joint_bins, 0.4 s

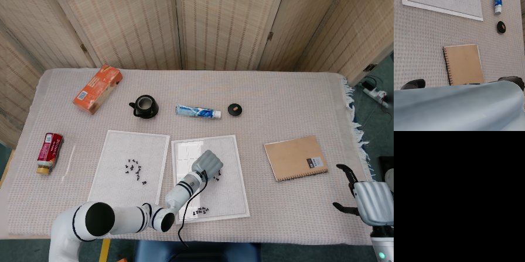R joints 2 -67 5 -88 -88 86 -5, 332 -424 196, 49 42 -77, 85 -5 52, 103, tips -17 69 145, -20 159 147, -29 79 93, -42 84 75, -56 85 63. L joints -84 -112 -1 -64 28 43 47, 430 -59 12, -10 -15 -98, 72 -70 3, 7, tips 5 100 110, 25 112 140, 24 81 82, 39 86 72, 57 83 68. Camera 208 -20 875, 42 1 -91, -2 -100 -2

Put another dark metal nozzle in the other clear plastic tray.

128 128 128 128 128 128 128 255 128 128 128 128 128 128 128 128 128 128 128 128 128 128 128 128 129 128 127 127 129 128 7 128 128 128 128 128 128 128 128 128 128 128 128 128 128 128
